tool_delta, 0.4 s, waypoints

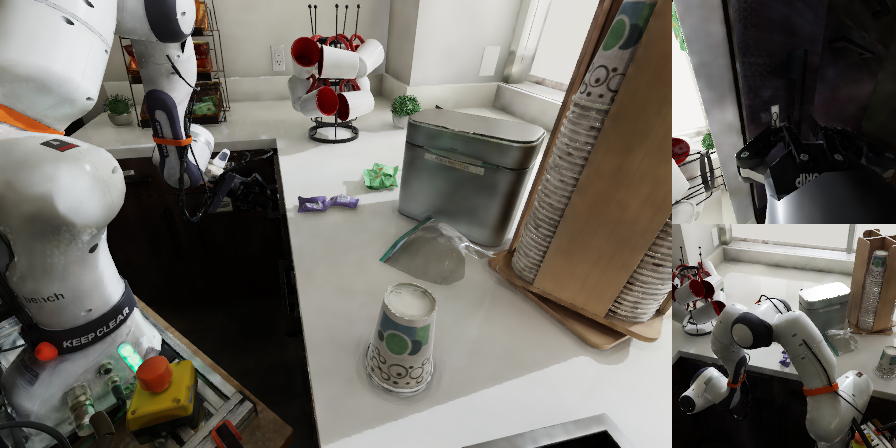R -211 530 914, 80 57 17, -56 82 -12, 35. Camera 407, 0 55 83, 100 0 0

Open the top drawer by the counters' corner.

R498497500500500501501
